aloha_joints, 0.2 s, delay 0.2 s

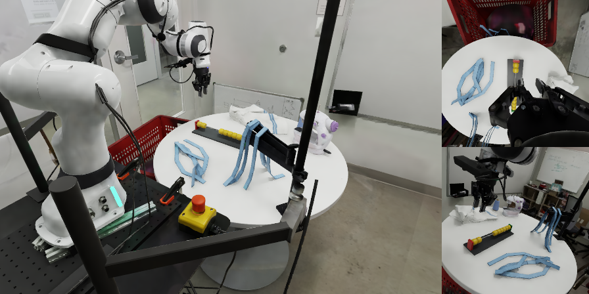R joints 19 51 -7 -78 7 135 100, 745 180 214, 10 3 -99, 99 1 10, 37. Camera -259 -560 687, 71 45 -54, 53 -85 0
[0.325, 0.894, -0.119, -1.357, 0.116, 2.352, 1.747, 0.42]

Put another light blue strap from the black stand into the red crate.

[0.238, 0.524, -0.119, -1.677, 0.075, 2.270, 1.373, 0.42]
